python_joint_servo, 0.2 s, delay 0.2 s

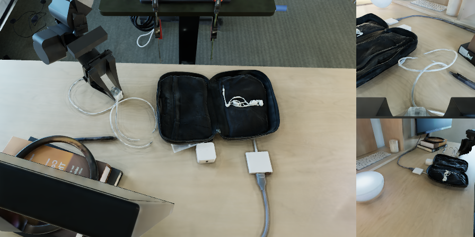R joints -38 157 120 -39 -65 -75, 505 -219 18, 64 65 -40, 72 -69 3, 24. Camera 862 -41 565, -46 0 -89, -1 100 0
arm.servo_j([-0.660, 2.734, 2.101, -0.672, -1.142, -1.307])
arm.gripper.move(0.024)

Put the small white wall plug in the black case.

arm.servo_j([-0.681, 2.592, 2.035, -0.676, -1.116, -1.278])
arm.gripper.move(0.018)
